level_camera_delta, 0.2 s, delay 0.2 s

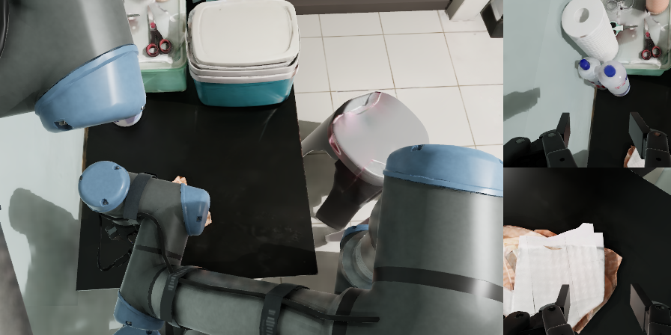R -208 882 170, 1 100 0, -83 1 -56, 56. L -235 418 356, -37 85 38, 93 31 21, 56. Camera 972, 2 94 33, 100 -3 0

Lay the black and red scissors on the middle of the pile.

R503497504500501500499 L500500500500500500501
